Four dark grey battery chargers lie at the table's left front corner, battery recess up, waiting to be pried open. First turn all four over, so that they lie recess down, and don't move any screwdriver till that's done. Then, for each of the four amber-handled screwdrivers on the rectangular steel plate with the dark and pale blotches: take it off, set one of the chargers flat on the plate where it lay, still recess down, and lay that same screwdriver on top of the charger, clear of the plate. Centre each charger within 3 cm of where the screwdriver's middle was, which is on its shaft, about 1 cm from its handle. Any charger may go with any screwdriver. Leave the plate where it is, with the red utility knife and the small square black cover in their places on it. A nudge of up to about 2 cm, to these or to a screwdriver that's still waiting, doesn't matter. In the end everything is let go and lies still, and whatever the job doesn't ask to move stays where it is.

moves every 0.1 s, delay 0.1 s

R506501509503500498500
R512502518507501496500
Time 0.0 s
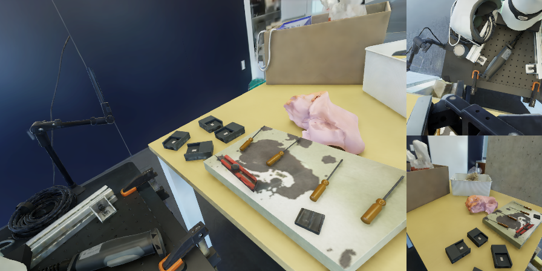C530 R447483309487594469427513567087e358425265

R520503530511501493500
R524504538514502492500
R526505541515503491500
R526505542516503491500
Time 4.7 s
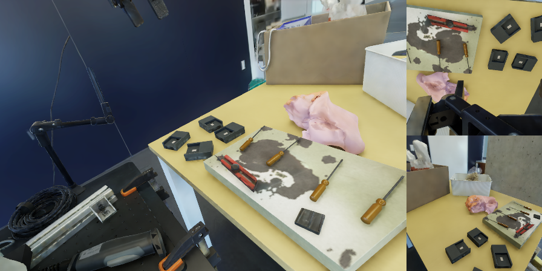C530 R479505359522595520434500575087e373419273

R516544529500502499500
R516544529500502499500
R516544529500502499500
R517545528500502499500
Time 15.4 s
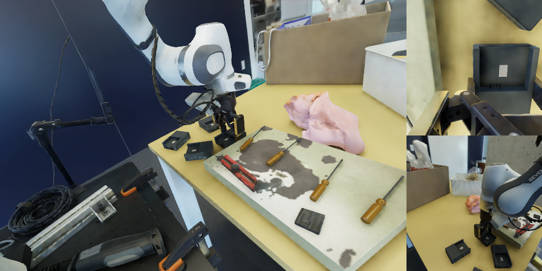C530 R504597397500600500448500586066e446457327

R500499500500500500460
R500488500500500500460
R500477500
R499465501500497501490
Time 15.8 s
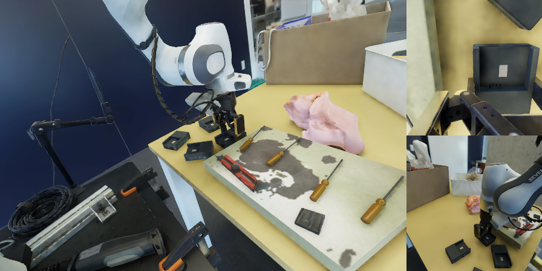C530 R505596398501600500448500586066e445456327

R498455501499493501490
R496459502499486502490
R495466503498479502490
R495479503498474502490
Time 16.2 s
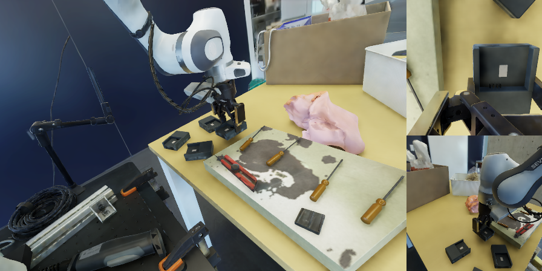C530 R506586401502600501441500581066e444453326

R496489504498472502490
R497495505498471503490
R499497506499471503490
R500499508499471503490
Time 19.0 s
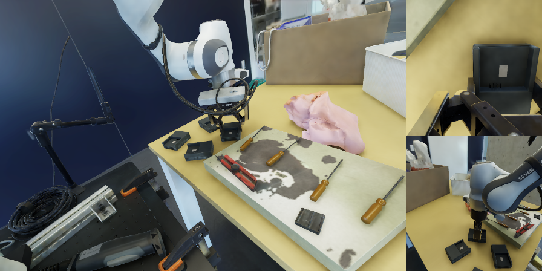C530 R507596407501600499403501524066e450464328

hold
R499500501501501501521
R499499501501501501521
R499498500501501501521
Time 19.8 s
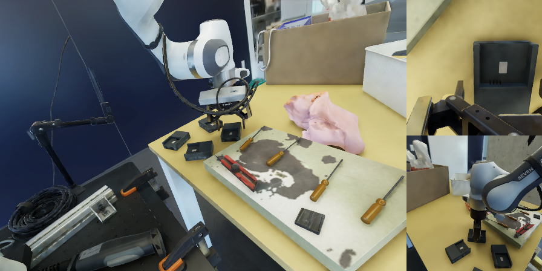C530 R507595409501600502403500524087e450463327

R496472494514500497500
R493477488519500496500
R490483483521500495500
R487490482520500496500
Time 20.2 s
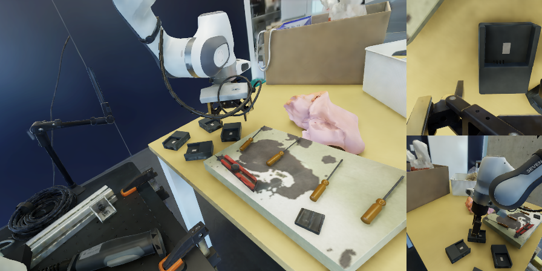C530 R510589411505598521403500524087e452460320

R485494482519500496500
R485497486513500497500
R485500489509499498500
R487501493505499499500
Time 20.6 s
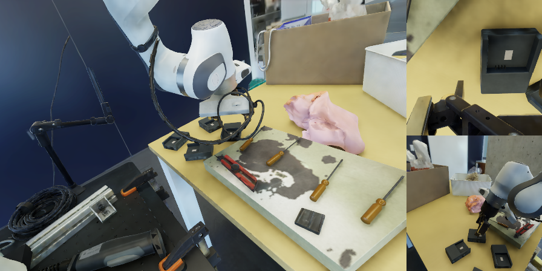C530 R509589408510592537403500525087e454458313

R488500497
R490499498
R492499499
R493499498
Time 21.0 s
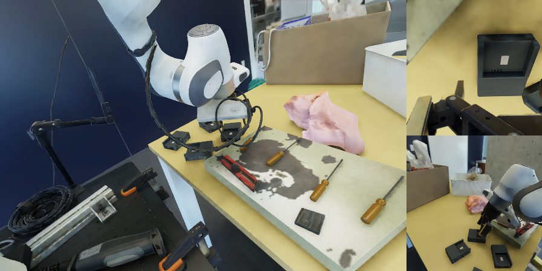C530 R508589407510591539403500525087e455458311

R493499498
R493499497
R494499497
R496499497
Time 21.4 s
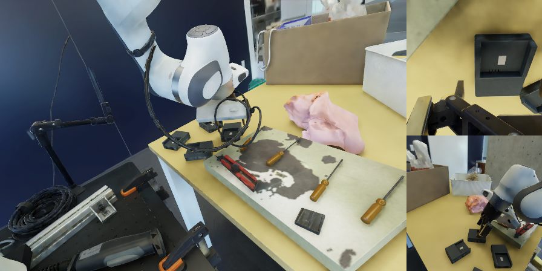C530 R507590408510591540403500524087e455458311

R498498497
R499497498
R500497499
R500497499
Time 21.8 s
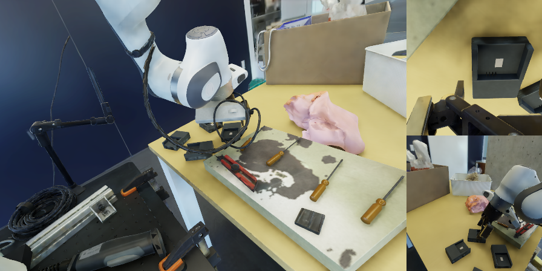C530 R506590407509591540403500524087e455457311

R500498499
hold
hold
hold
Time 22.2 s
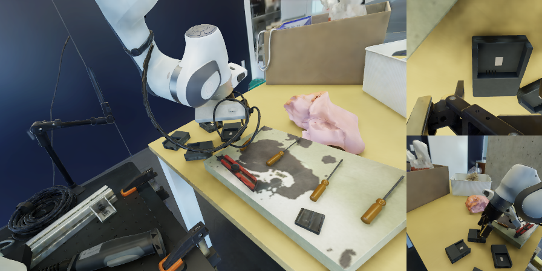C530 R506589407510591540403500524087e455457311

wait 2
R501506500
R501510499
R502513499
R502515500
R502516502
R502517504
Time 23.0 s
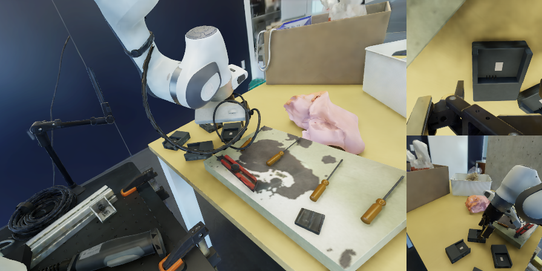C530 R506590406509592539403500524087e455457311

R503517505
R504517506
R505515507
R506512508
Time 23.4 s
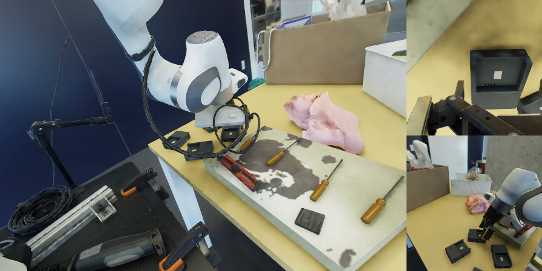C530 R505593405509592538403499524087e455458311

R506510508
R507508508
R507508508
R507508508
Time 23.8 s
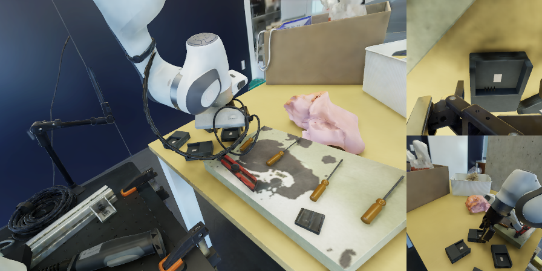C530 R505594405509592539403499524087e456459312

R505508507
R503506506
R502504503
R502501501
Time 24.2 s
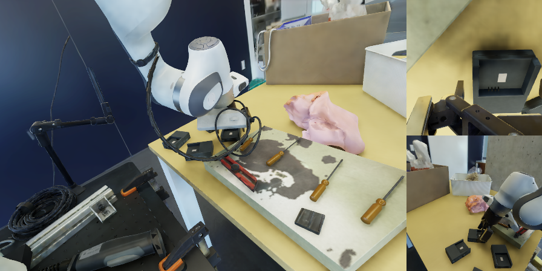C530 R506596407509591539403500524087e456461313

hold
R500498498
R499498498
R498498498
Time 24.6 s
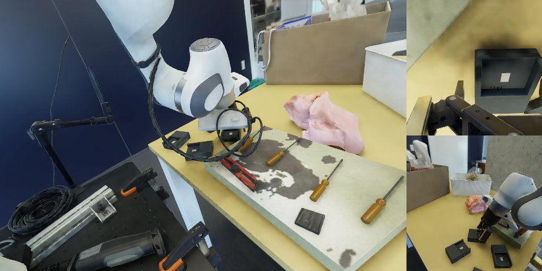C530 R507596407510591540403500524087e457462313

R499498498
R499498498
R499498498
R499498498
R499498498
R499499498500500501460
R499499498500500501460
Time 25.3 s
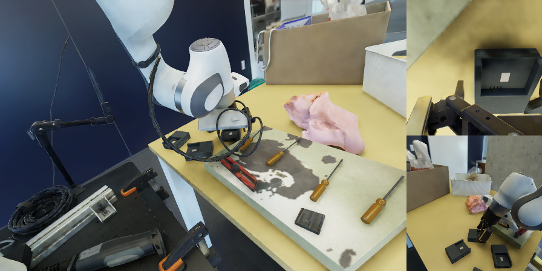C530 R507596407510591540403500524084e457462313

R498499498500500501460
R497498499500500501460
R496498500500500501460
R497498500500500500460
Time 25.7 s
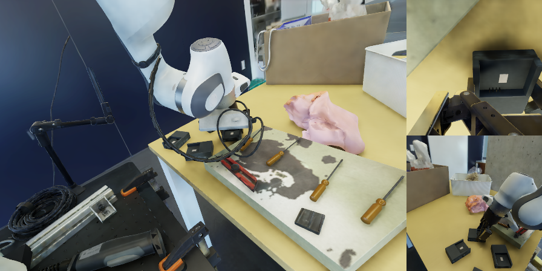C530 R507596407510591540403500524066e457462312

R498487500499499500460
R499475500
R499469499493495501490
R499468497487491503490
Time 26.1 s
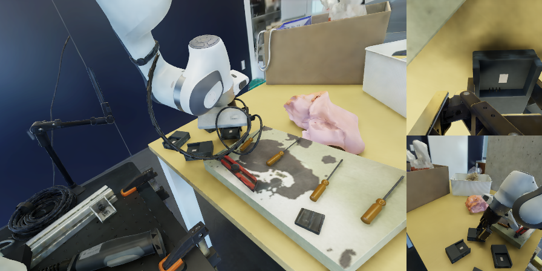C530 R507592407509592539403500523066e455459312

R500474496482487503490
R502481499480485502490
R504489501479483501490
R504496505478483500490
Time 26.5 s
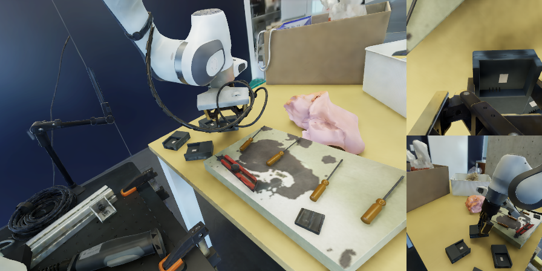C530 R505585405501598521400499510066e452454313

R506499506478482499490
R508501507478482498490
R509502508479482498490
R510505509479483497490
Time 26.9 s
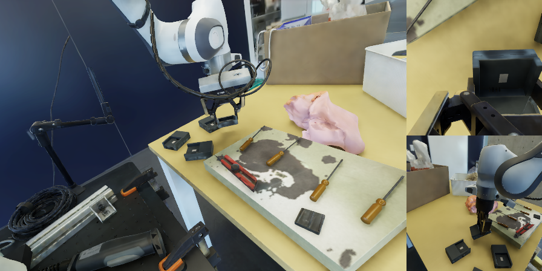C530 R504583404500600501400500495066e449454319

R510507509479483497490
R510508510479483496490
R509508510479482495490
R509508510479482495490
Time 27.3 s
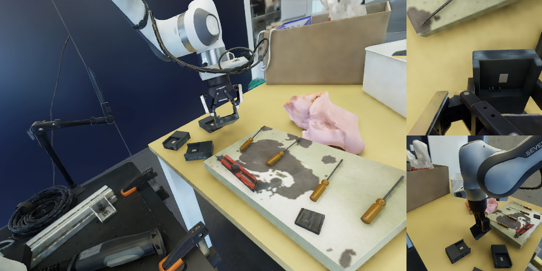C530 R505581403506597476403501476066e445459330

R508507510479482494490
R508507510480482493490
R508507510480483492490
R507506509480483492490
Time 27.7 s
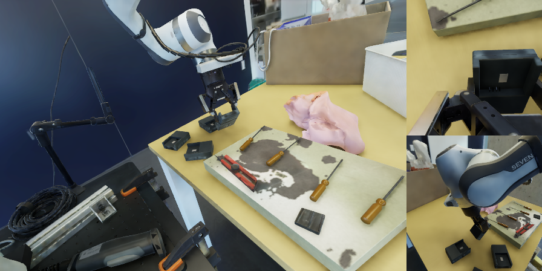C530 R505580404519589459408501460066e441465339

R506506509480483491490
R506505509480482490490
R505505509481482489490
R504505509481482488490
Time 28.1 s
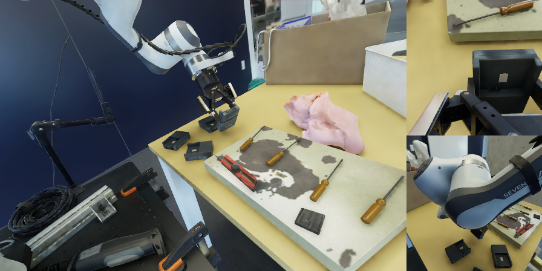C530 R506579404536577447417501445066e436469346

R503504508481483487490
R503503508482483487490
R502504508483483487490
R502504507484484487490
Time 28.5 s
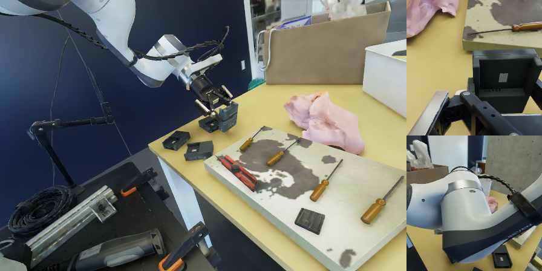C530 R507578405555561443427502432066e430473352

R501507505486486488490
R499509503487488489490
R498512502490491491490
R498515502493493493490
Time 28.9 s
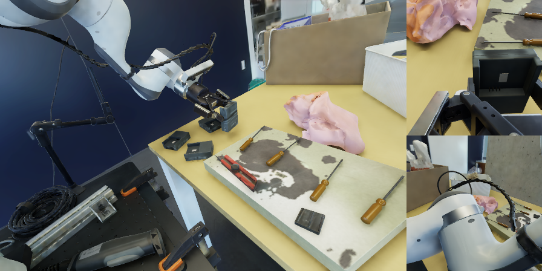C530 R508579406568547444437500423066e426476355

R498516503496495494490
R498514503497496495490
R497515503498497496490
R496516504499498497490
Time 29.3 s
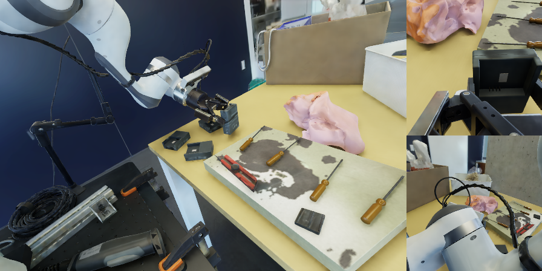C530 R509581406572542445440499420066e425478356

R496516504
R496514505
R497512506
R497510506
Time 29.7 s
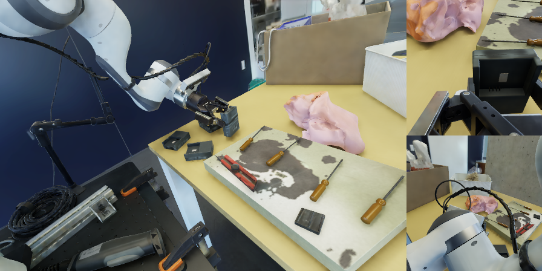C530 R508583405572541445440499420066e424479357

R498509507
R497509507
R497509507
R498509507
R499507506
R501505504
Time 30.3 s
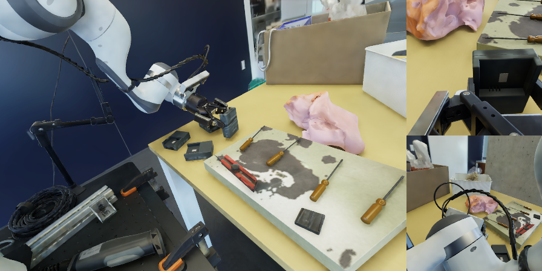C530 R507585406574540446441500419066e424481358

R502502502
hold
hold
hold
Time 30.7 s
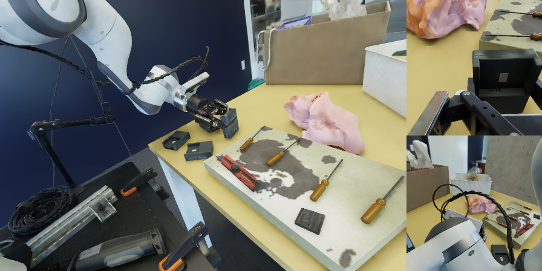C530 R508585407574540446441501419066e423482358

hold
R499501498
R499501498
R499501498
R499501498
R499501498
R498500498500500502521
R498499498499500501521
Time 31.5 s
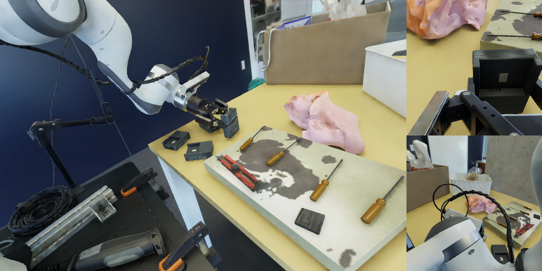C530 R508585407574540446441501419066e423482358

R498499498499500501521
R497498499499500501514
R497497499499500501505
R498497499
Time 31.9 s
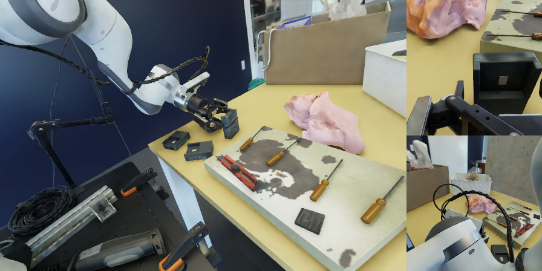C530 R508585407574540446441501419087e423482358

R498485499
R498472499
R497459498500501502500
R497449497501501503500
R495454495505501509500
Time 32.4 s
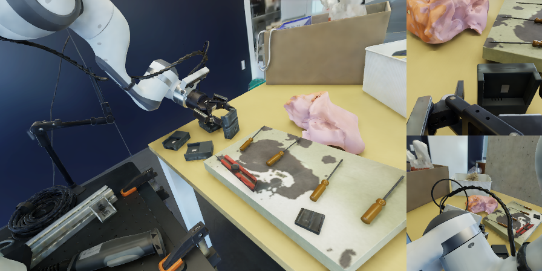C530 R509578409574541447441501419087e424477356

R494462493509501515500
R494477492513500521500
R495487491515500523500
R496494491516500524500
